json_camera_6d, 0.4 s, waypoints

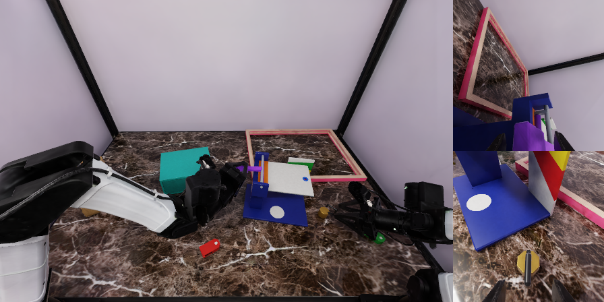R 346 182 588, -64 3 77, 66 -50 57, 40. L 45 57 585, 55 -45 70, 27 -70 -66, 42. Camera 581, -1 -76 -65
{"right": {"position": [0.346, 0.182, 0.588], "rotation": [-0.403, -0.866, -0.297, 0.656, -0.499, 0.566], "gripper": 0.040}, "left": {"position": [0.045, 0.057, 0.585], "rotation": [-0.790, -0.554, 0.261, 0.272, -0.699, -0.661], "gripper": 0.042}}

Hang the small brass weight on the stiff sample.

{"right": {"position": [0.340, 0.190, 0.598], "rotation": [-0.395, -0.874, -0.281, 0.673, -0.484, 0.559], "gripper": 0.040}, "left": {"position": [0.045, 0.057, 0.585], "rotation": [-0.790, -0.556, 0.261, 0.273, -0.698, -0.662], "gripper": 0.042}}
